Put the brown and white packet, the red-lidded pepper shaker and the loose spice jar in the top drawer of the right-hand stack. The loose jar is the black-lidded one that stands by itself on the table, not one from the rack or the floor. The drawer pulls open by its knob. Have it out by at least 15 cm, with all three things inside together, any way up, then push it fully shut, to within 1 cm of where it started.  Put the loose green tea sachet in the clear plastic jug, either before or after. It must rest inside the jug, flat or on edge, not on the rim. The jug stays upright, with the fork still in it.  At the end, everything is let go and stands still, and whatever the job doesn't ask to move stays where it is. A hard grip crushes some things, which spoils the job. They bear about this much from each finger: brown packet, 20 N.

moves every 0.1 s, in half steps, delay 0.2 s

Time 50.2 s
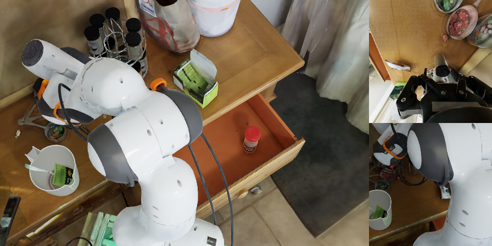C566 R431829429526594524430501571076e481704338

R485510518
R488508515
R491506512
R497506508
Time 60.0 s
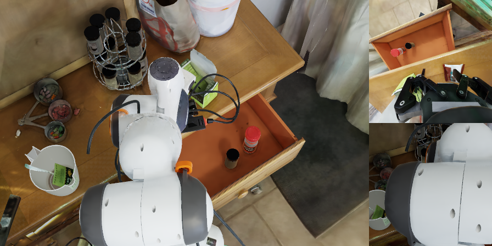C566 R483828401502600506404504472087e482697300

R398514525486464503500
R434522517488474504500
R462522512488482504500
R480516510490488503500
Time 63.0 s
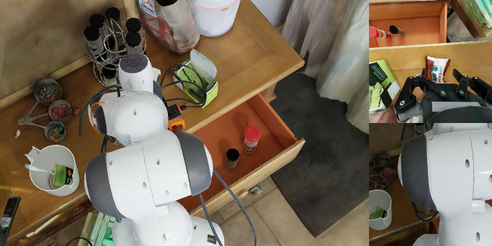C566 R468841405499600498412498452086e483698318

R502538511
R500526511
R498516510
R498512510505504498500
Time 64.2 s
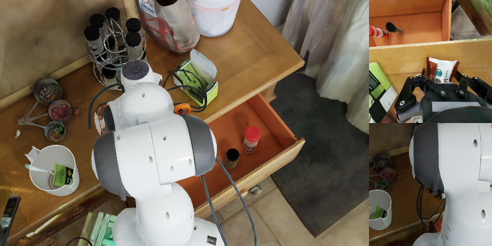C566 R468848406500600500412500453086e485699327

hold
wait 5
R501498498500498500490
R501500498500498500490
R501500498500498500492
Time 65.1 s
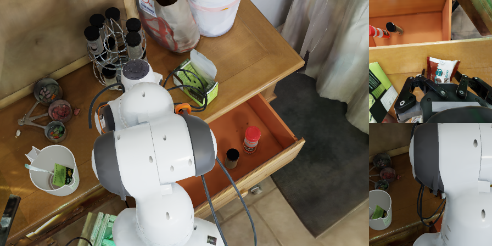C566 R468848406500600500411500454085e485699327

hold
hold
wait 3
R501472498
R501446498
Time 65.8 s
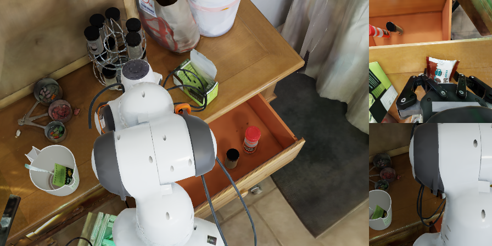C566 R468848406500600500412500453077e485699326

R501424496
R499408496
R496426494
R495452492
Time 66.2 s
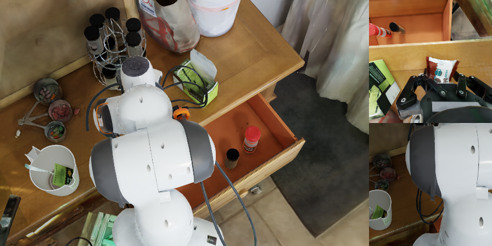C566 R469841407501600501412501452077e484698321

R495476492
R495492490497504503500
R495498490495504502500
R495498490494504504500
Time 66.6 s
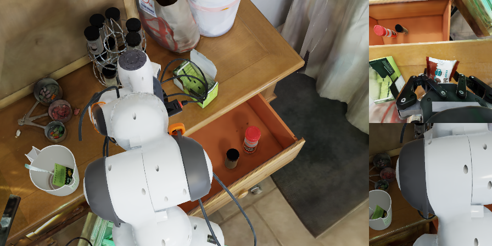C566 R469835407502600502412502452077e483697314

R494498494
R496496499
R497496501
R499496502
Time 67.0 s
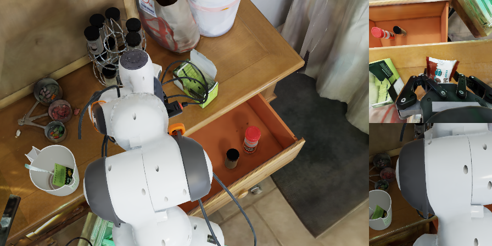C566 R468836406500600500412500453077e483697314

R499496502
hold
hold
hold
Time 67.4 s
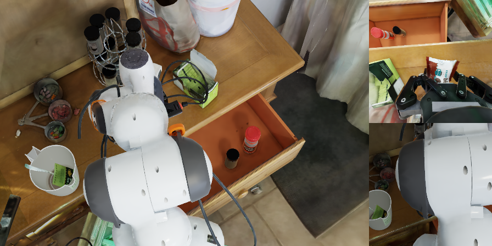C566 R468835406500600500412500453077e483697314

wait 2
R509482499501504498500
R518462496501508498500
R563464484499524497500
R605474474497536497500
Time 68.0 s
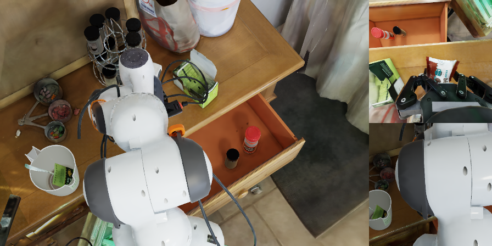C566 R469834406500600499411499454077e483697312

R638492452495552496500
R652508432493562495500
R645522412492570497500
R634528400491574495500
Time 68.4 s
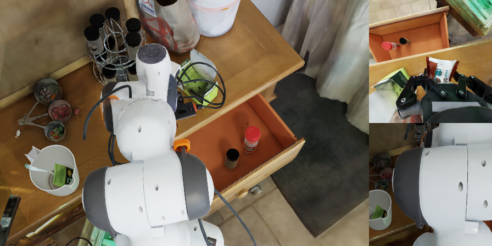C566 R485830402500600496404499472077e483697307

R617548400491578497500
R607568403491580497500
R585600422493558495500
R568630442498536495500
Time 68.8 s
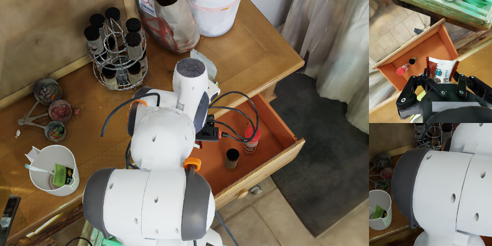C566 R504836388497599490400498509077e484697305

R543658464499518496500
R524676481498510495500
R509686493498506499500
R499692502
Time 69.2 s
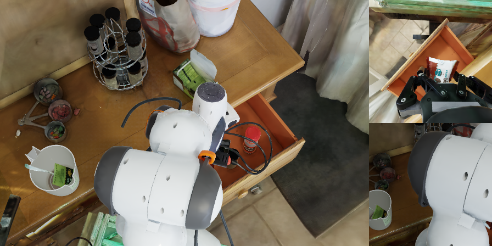C566 R513852380498600491403500523077e491699317

R494696506
R494698511
R492692510
R490686509
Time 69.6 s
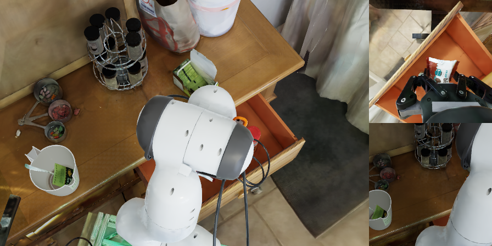C566 R514876379498600491403500524077e504709343

R491660507
R492634505
R494598504
R494570504
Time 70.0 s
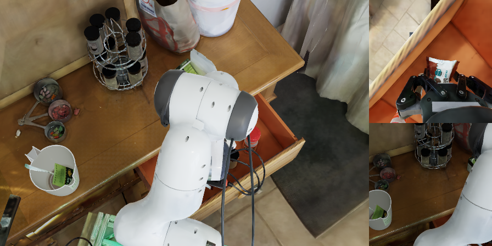C566 R514897380497599489403500524077e509726365

R492550504
R490540503
R489530500
R490522498
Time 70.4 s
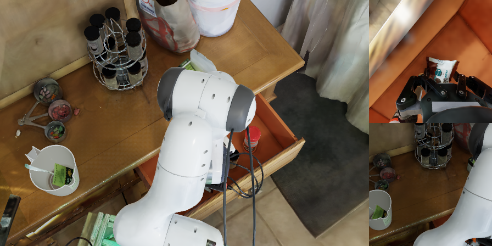C566 R514905380497599488403500524077e509735372

R490516498
R488512498
R488512498
R488512498
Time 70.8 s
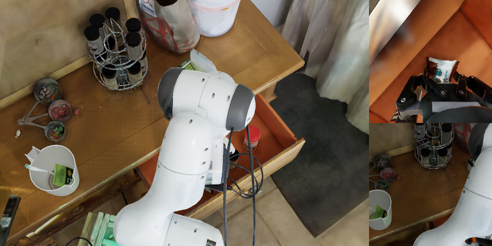C566 R515907380497599489403500524077e509737373

R489510496
R491508495
R497504497
hold
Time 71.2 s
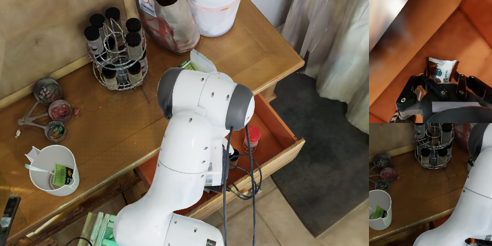C566 R513908380497599490403499525077e509738374

hold
R501496503
R501496503
hold
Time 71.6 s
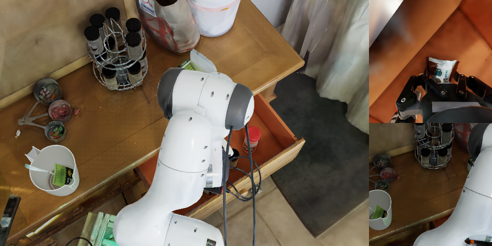C566 R513908380497599490403499525077e509739375

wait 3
R500496500498500499510
R500496500498500499510
R500496500498500499508
hold
R499470497
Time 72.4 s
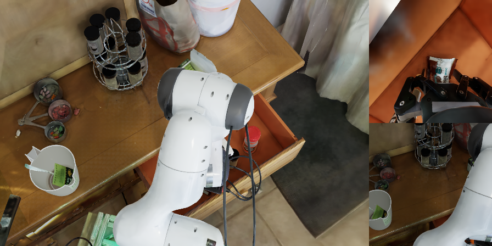C566 R513908380497599490403499525087e509738374

R499444497
R497398497500498500500
R496358494
R502328494501500503500
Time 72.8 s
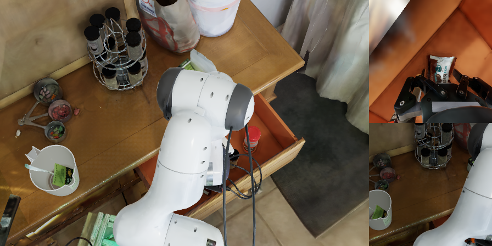C566 R514904381498599490403500524087e509733370

R510312497
R537330509509500510460
R562356518514496514460
R584400526518494519460
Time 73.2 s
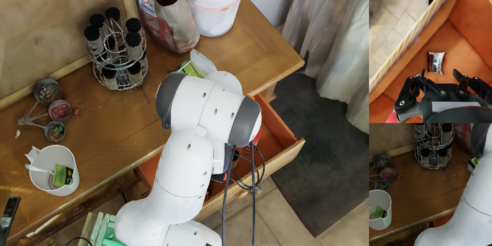C566 R514882385496600491403498525084e511716352

R594436534519492524460
R599466538520490526460
R601482543523488530460
R606494524529486538460
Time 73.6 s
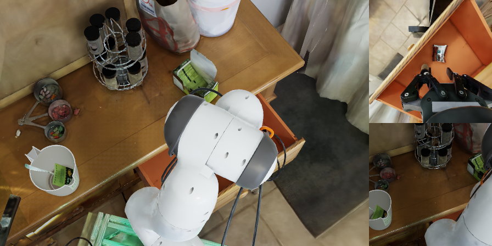C566 R529868389488599500403488523043e517707333

R611502504534484546467
R613508469539482550477
R613510445542482554487e633568380
R609514435546482555500e627582378
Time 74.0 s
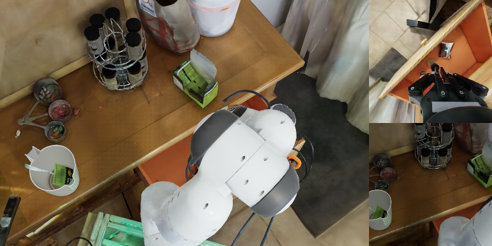C566 R547866385472596508405471514002e529710321

R604516436548480556500
R588544457549478554500
R574574478547478551500
R540614519542480543500
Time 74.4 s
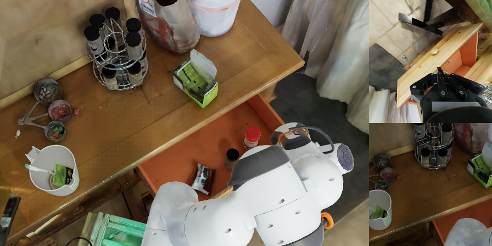C566 R563867368448583518415447499000e544720306

R512642549535484534500
R491638567527488527500
R482620568520490520500
R489578554515492512500
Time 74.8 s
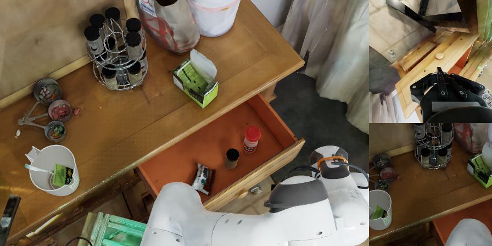C566 R567881367433570524426434485000e559738300

R500542536512494507500
R509518522509496503500
R510506512508498501500
R507504511508498501500
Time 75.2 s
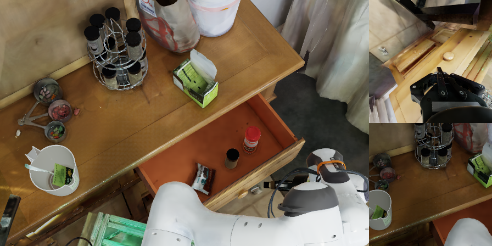C566 R565891373429565525430431481000e565750301

R502504511508498501500
R498506510508498501500
R498506510
R498504510
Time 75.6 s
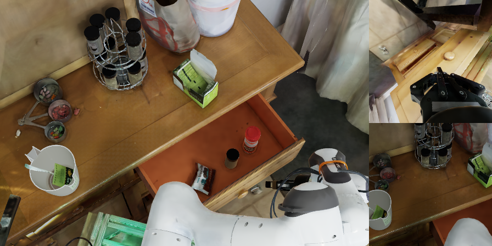C566 R566891373429565525430432479000e565751301

R499502508
R500498506
R501496504
R501494504
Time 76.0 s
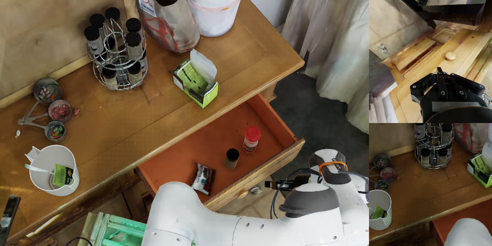C566 R566892373428565526430432478000e566753301

R501496504
R499496502
hold
hold
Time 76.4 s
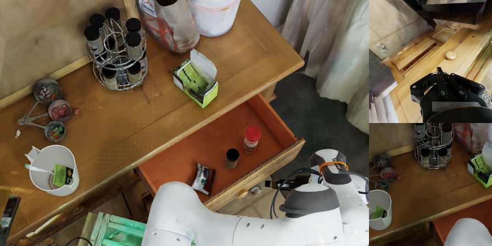C566 R566892374428564527431432478000e566753301

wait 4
R492498510
R484496522
R476498532
R472500537
R465502551
R458506563
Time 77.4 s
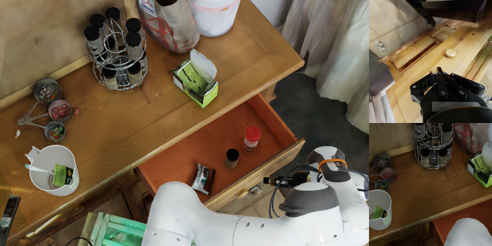C566 R563890378427563527431431476000e566753303

R441504587496504499500
R427504608496504499500
R417504623496504501500
R413504630497506501500
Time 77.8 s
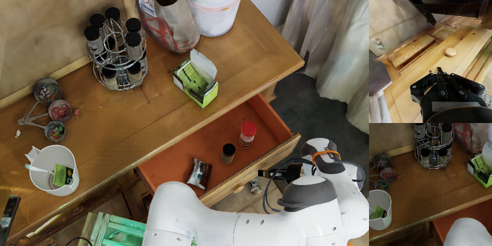C566 R558890386428564526431432476000e566753308

R411506629497506501500
R413506628499506502500
R415506623499506502500
R419506619499508504500
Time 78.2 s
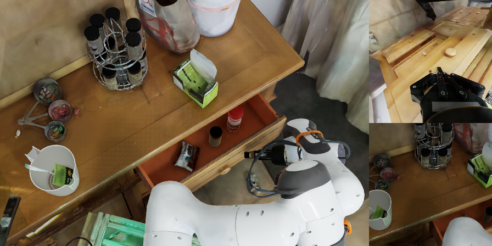C566 R547890403428565525430433476000e565754317

R430508605499508504500
R442508590499508504500e495528556
R460510570499506504500e495526543
R471510556499506502500
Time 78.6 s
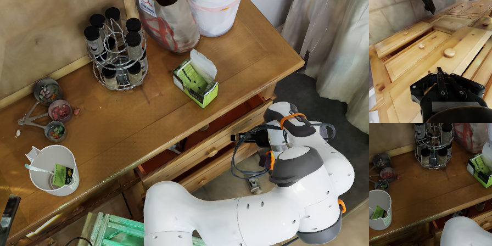C566 R536890417428565525431432476000e565756326

R479510546497506501500
R482510543497508501500
R487510536497508501500
R491510531499508502500
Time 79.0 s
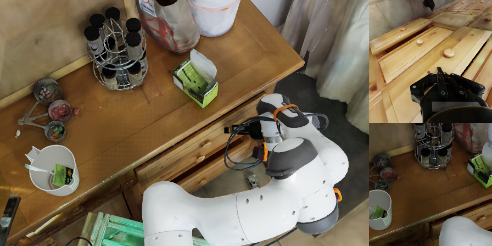C566 R533890422428565524431432476000e564757330

R493510525499508502500
R496510524500508500500
R496510522500508500500
R496510522500508500500
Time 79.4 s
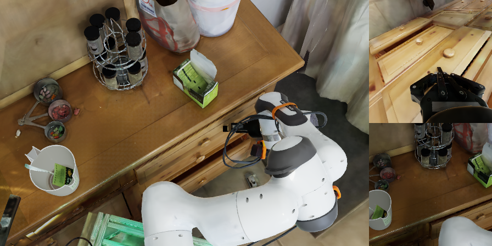C566 R532890423428565524431432476000e563757331

R495508519
R496506516
R499504508
hold
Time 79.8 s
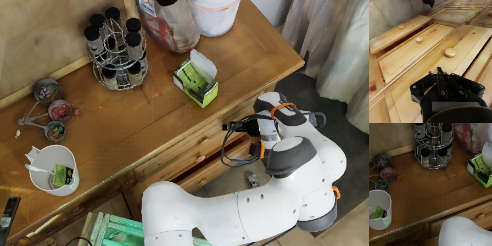C566 R531891425428564526430432478000e564759331

hold
R503500497
R503500497
R501500496
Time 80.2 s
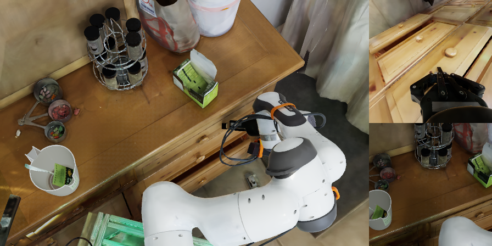C566 R531891426428564527430431479000e564759331

R501500496
R501500496
R501500496
R501500496
R501500496
R511492481
R521486465
R532472448498498499540
R540458430498496499540
R541438417500494500540
R536424411500494500540
R527424418500494500540
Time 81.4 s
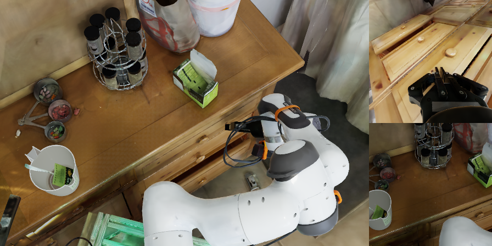C566 R537888423429565528430432480022e564756327

R518430426500492500540
R504450442500492500540
R495468456500492500536
R489482466500492500527
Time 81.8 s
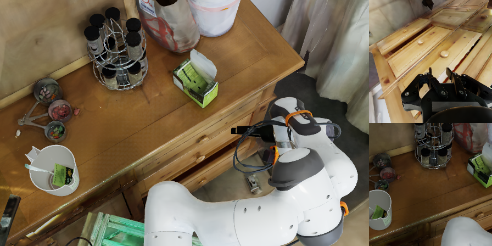C566 R543880416429565529430432480060e564750321

R487488472499494502517
R489488473501494503508
R494490476
R500492483
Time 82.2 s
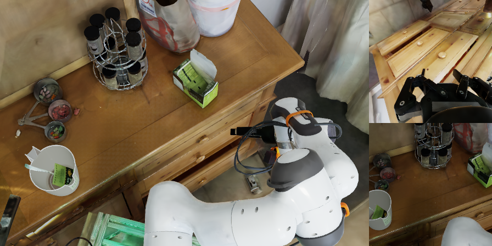C566 R541878414429565527430432479087e563747319

R502494490
R501496498
hold
R498500506
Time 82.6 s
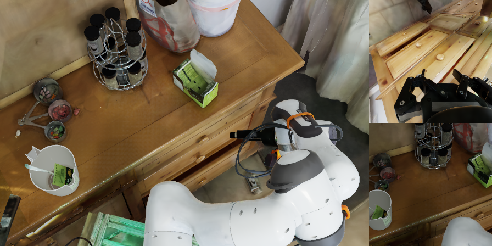C566 R541877411428564526431432478087e562746318

R498500506
R498500506
R500500506
R501500504
R501502504
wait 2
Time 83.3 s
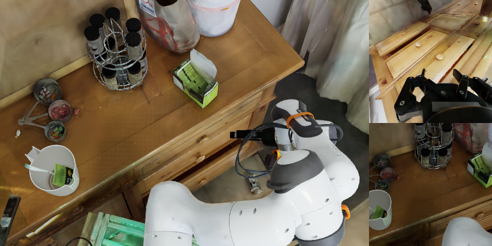C566 R541877411428564526431431478087e562746318

hold
hold
hold
hold
R504502501
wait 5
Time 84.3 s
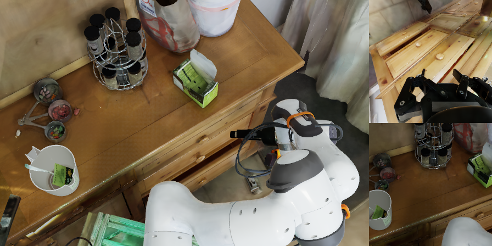C566 R541877411428564527431431478087e562746318

done
